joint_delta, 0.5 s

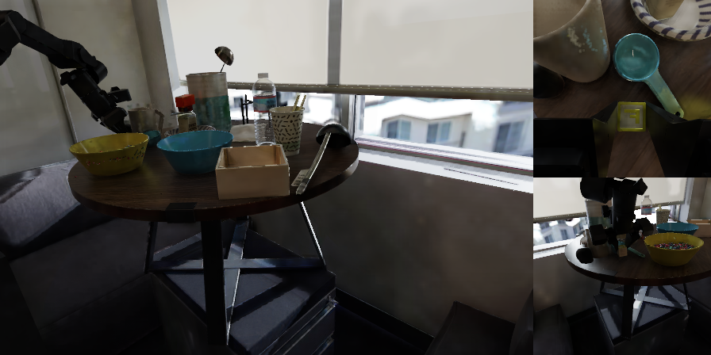R joints 36 140 120 -54 21 49, 470 261 45, 42 -15 -89, -29 -96 3, 25. Camera -6 -608 253, 74 56 -38, 59 -81 -5

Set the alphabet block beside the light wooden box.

R500499598403501500475
